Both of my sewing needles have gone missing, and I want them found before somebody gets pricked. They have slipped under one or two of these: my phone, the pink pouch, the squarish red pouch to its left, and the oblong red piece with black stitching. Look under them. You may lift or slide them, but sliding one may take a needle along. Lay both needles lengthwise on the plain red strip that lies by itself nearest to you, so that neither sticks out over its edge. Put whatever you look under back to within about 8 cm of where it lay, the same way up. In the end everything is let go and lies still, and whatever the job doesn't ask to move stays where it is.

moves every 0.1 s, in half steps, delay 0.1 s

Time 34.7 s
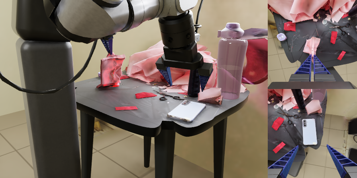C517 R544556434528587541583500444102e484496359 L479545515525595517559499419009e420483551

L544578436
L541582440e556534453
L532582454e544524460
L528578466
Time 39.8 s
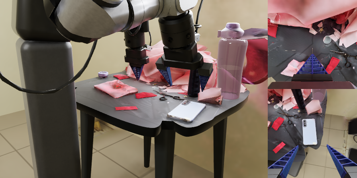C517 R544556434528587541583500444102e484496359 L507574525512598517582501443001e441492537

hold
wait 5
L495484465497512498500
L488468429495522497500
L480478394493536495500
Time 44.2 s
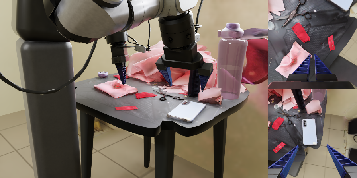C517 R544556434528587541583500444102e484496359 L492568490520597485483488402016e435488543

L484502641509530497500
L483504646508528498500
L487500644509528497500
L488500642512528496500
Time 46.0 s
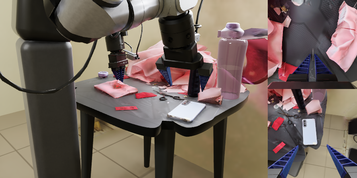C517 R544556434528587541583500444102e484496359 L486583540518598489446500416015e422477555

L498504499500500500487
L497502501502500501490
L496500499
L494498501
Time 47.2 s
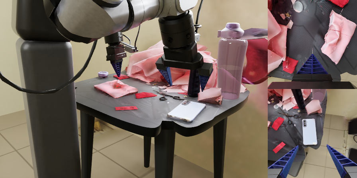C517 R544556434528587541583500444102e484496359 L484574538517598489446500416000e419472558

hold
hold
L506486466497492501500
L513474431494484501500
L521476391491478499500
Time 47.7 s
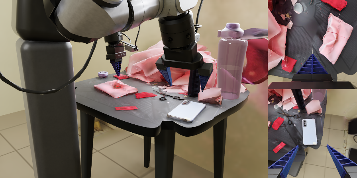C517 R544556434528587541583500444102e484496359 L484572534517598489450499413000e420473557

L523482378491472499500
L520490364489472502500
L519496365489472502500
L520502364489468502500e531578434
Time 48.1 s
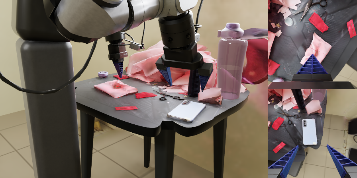C517 R544556434528587541583500444102e484496359 L490569505520597487473492404000e427484549

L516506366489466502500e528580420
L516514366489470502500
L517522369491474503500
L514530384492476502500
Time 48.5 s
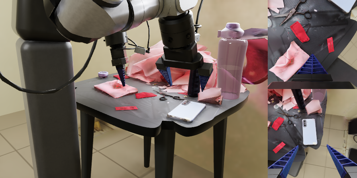C517 R544556434528587541583500444102e484496359 L494571481522596485494486401000e433497535

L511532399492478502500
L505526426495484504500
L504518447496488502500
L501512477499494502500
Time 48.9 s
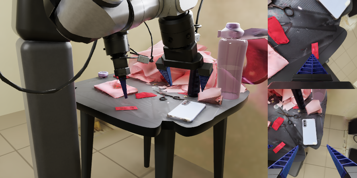C517 R544556434528587541583500444102e484496359 L496576462523596484508481402000e437504520

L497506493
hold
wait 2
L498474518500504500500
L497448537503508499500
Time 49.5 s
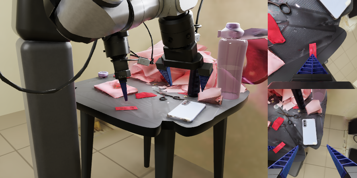C517 R544556434528587541583500444102e484496359 L496576461522596483510481402000e437504520

L503452582507516497500
L500466614508524496500
L500482635512526496500
L500490628512530496500
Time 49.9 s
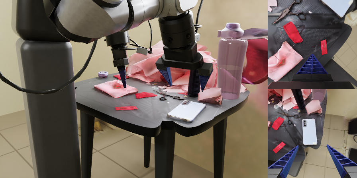C517 R544556434528587541583500444102e484496359 L494569479521597485495486401000e435498533

L499496630509530497500
L498500631509528497500e460456555
L499502633512526496500e462460545
L494504626511524498500
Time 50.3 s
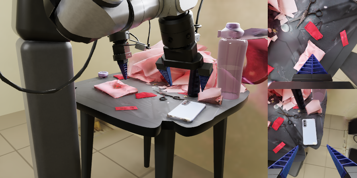C517 R544556434528587541583500444102e484496359 L494568506520597488472494404000e428487546

L495512608510522500500
L499518587508518498500
L498544552503508499500
L497566529
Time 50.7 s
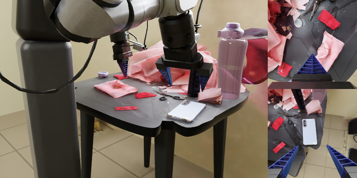C517 R544556434528587541583500444102e484496359 L493572526520598491457500410000e424482552

L483560500
L476540493
L468520483
L463506477
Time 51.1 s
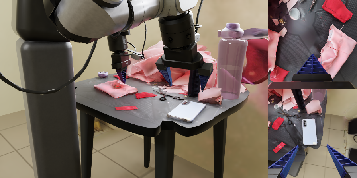C517 R544556434528587541583500444102e484496359 L490582527519598491458500409000e422485550

L463500477e466508496
L464500478e467508495
L485488504
L504474529
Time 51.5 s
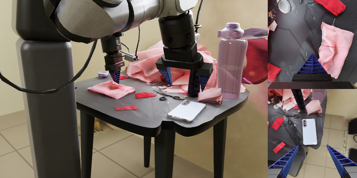C517 R544556434528587541583500444102e484496359 L483582523519598490457499410000e417485549

L512468540503500499517
L506472533501500498517
L503484517501500498512
L503494507
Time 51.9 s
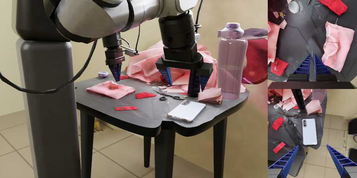C517 R544556434528587541583500444102e484496359 L484577530519598491458500409016e416482552

hold
hold
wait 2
L502518497
L503536495
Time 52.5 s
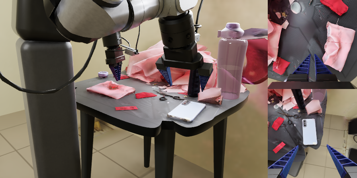C517 R544556434528587541583500444102e484496359 L484577530519598492458501409016e416482552

L501534496
L496524499
L497516501
L497512501
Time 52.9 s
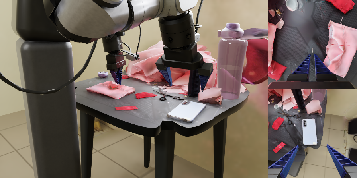C517 R544556434528587541583500444102e484496359 L485582529519598492458501409016e417484550

L500506500
hold
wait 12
L497502501
L497502501499500502484
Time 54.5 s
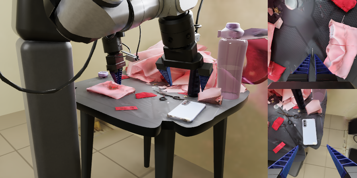C517 R544556434528587541583500444102e484496359 L485583529519598492458501409016e417485550

L498502499499500502484
L499502502500500500495
hold
hold
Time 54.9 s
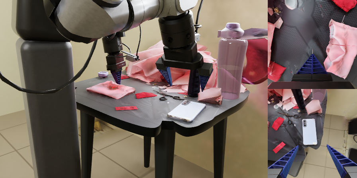C517 R544556434528587541583500444102e484496359 L485583529519598491458500409001e417485550

hold
L495476497
L495450494
L499446487
L500458483
L500478490
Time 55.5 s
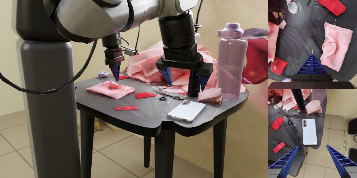C517 R544556434528587541583500444102e484496359 L483576527519598491458500409001e416482552

L503492499
L501496503
L501496503
hold
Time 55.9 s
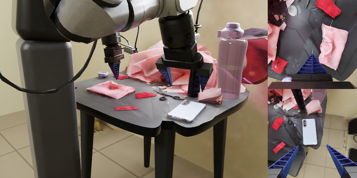C517 R544556434528587541583500444102e484496359 L483574526519598491457500410001e415481552

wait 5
L506494466497494501500
L514486430494486501500
L523488399490480500500
L523492395490476500500
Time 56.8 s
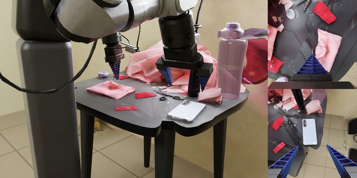C517 R544556434528587541583500444102e484496359 L485572518519598490466498406001e418485550

L523496392490476500500
L521498391490478500500
L519500390489476502500
L518502389489474502500e523556424
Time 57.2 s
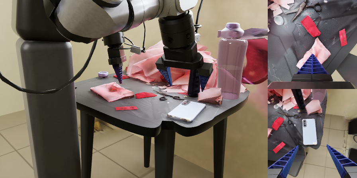C517 R544556434528587541583500444102e484496359 L490571496521597488484491402001e424495539

L517508393492476502500e520552417
L515512392492478502500
L517520398492480502500
L514524401491480503500
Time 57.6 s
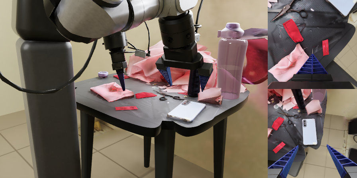C517 R544556434528587541583500444102e484496359 L494573474523596486503485401001e429504524

L510522425493484503500
L507516444496490502500
L502510475
L500502490
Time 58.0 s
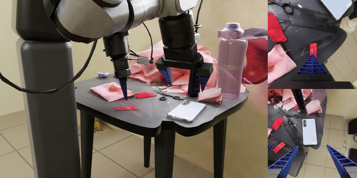C517 R544556434528587541583500444102e484496359 L496577460523596484513481403001e433508513

hold
hold
L501514498
L501528498
L498528499
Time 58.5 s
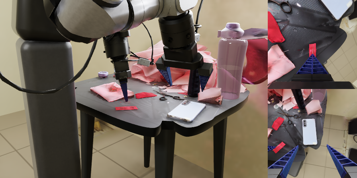C517 R544556434528587541583500444102e484496359 L497578460523596484514481403001e433508512

L497522498
L499510497e508496510
L499504497e508496510
L503498499501500498514
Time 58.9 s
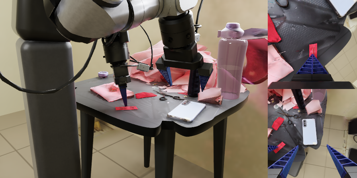C517 R544556434528587541583500444102e484496359 L496582460523596484514481403001e433508512

L501498498501500498509
L499498497500502500505
Le506496509
Le506496509
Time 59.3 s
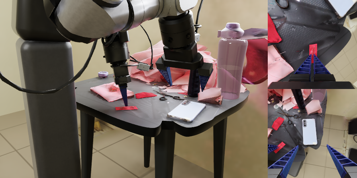C517 R544556434528587541583500444102e484496359 L496582459523596484514481403009e433508513

hold
hold
hold
L497474508
L494446513
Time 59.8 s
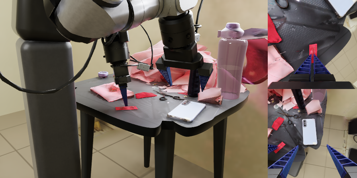C517 R544556434528587541583500444102e484496359 L496581460523596484513481403009e434507513

L491448520502478501540
L485464526504456505540
L469476535504448508540
L464478538505446506540e477504501
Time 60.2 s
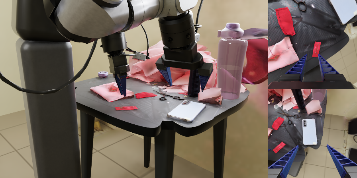C517 R544556434528587541583500444102e484496359 L493573466523597492534484407049e431508514

L464488538507446507540e484504499
L467496534509446508526
L466500528506444509510
L465502530504446508500
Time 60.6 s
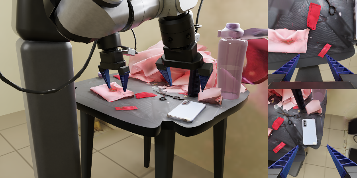C517 R544556434528587541583500444102e484496359 L486571474517598506570492429096e427509512

L467502531504450508500e491502496
L470502526504456508500e498500503
L481502521505470506500
L485502514503478502500
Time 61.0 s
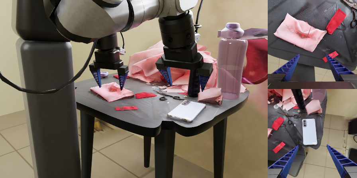C517 R544556434528587541583500444102e484496359 L479571480508599515591499459096e424510510

L491502506502488501500
Le508496510
Le509496511
hold
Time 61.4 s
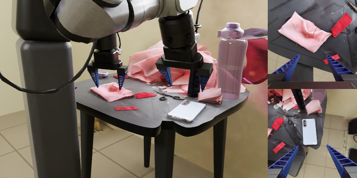C517 R544556434528587541583500444102e484496359 L478571481506599516593500464096e424510510

hold
hold
L497528505
L495556511500502500500
L486558520
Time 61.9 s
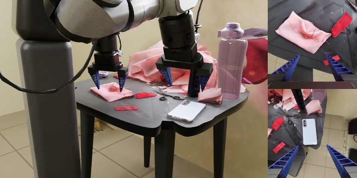C517 R544556434528587541583500444102e484496359 L478575481507599516593499463096e423510512

L486546524
L484524538e486490539
L479506549e482486548
L496498553
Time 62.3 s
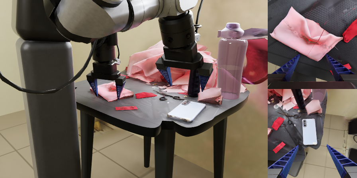C517 R544556434528587541583500444102e484496359 L475583488506599516593500463096e420509516

L507498551
L527498550
L547498549500496500500
L553498550
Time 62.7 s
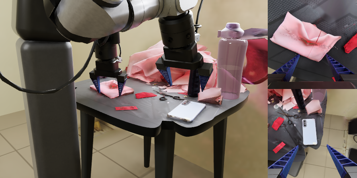C517 R544556434528587541583500444102e484496359 L478583498506599516593501463096e420506523

L552498548
L552498548501496498500
L552500548
L551500547500496500500
